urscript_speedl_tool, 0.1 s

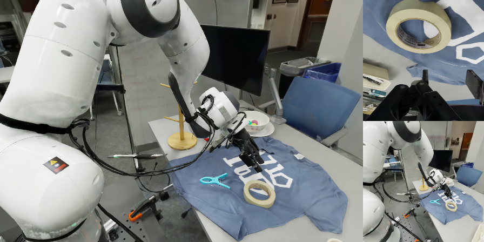R 272 529 551, 56 73 -39, 46 12 88, 55. Camera 637, -3 50 87, 100 5 0

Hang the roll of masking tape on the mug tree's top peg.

speedl(in_tool([0.008, -0.011, 0.048, -0.10, -0.01, 0.10]), a=5)
rq_move(97)
